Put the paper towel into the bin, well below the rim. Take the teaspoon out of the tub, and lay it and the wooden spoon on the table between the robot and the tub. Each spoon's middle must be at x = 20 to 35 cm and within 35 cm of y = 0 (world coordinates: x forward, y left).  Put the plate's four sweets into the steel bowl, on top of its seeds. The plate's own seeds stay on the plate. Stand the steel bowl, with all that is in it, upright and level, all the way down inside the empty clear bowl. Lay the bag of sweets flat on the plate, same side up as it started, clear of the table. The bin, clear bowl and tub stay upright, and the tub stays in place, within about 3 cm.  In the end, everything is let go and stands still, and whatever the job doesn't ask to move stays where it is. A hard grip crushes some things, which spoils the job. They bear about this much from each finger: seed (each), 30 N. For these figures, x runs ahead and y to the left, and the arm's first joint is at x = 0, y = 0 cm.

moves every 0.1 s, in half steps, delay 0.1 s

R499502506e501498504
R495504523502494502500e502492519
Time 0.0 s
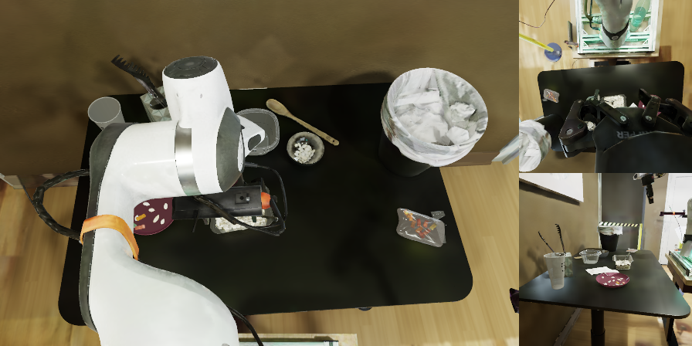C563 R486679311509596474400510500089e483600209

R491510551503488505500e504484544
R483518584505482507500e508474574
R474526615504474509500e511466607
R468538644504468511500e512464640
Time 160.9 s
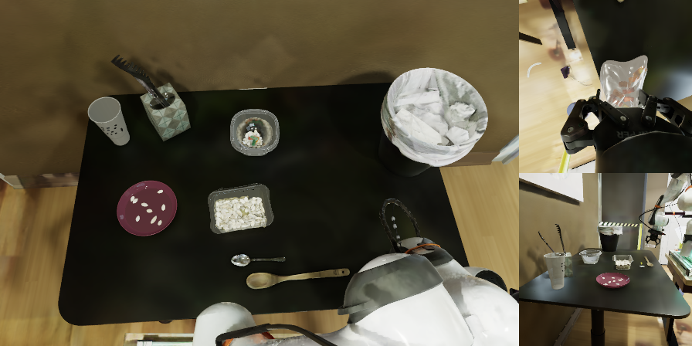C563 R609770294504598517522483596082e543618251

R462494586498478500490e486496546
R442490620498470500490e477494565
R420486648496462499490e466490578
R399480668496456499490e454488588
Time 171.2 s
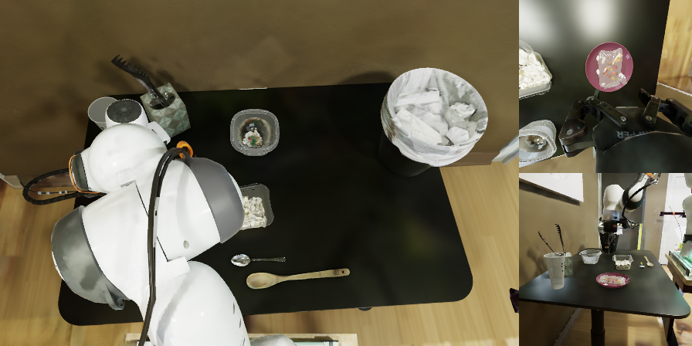C563 R416748367483599501402483507088e468609286

hold
hold
hold
hold
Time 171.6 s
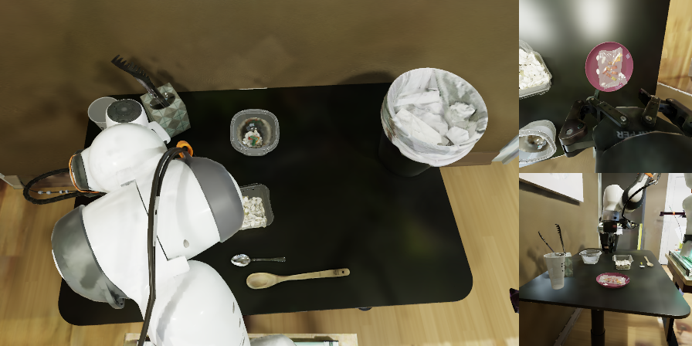C563 R416749367483599501402483507088e468610286

hold
hold
hold
hold
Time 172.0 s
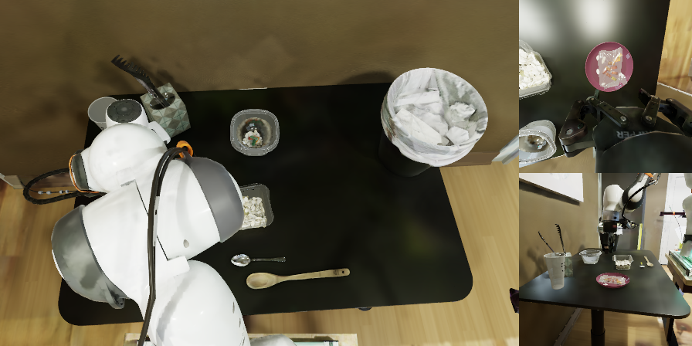C563 R416749367483599501402483507088e468610286

hold
hold
hold
hold
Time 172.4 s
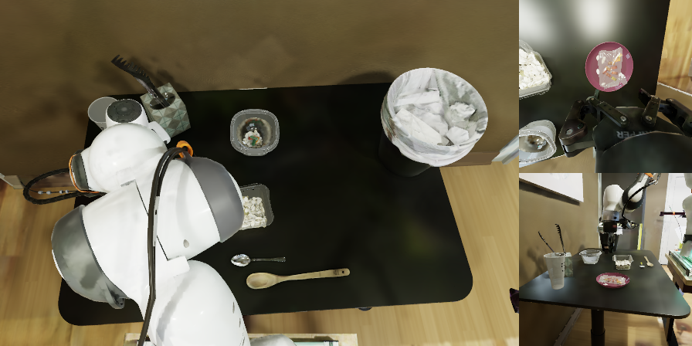C563 R416749367483599501402483507088e468610286

done
